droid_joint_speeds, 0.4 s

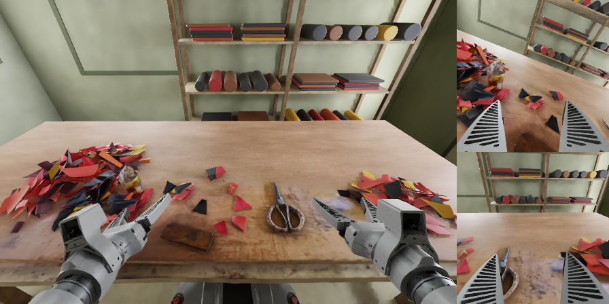R joints -143 5 9 -167 4 -25 6, 216 -276 162, 93 -4 -36, -3 -100 3, 119. L joints 141 -17 -8 -166 -18 31 -11, 215 251 153, 93 -1 -37, 12 -93 34, 119. Base. Camera -112 25 568, 81 0 -58, 0 -100 0

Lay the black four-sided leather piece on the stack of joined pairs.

[0.00, 0.00, 0.00, 0.00, 0.00, 0.00, 0.00, 0.01, 0.00, 0.00, 0.00, 0.00, 0.00, 0.00, 0.00, 0.01, 0.036, -0.016, 0.000]
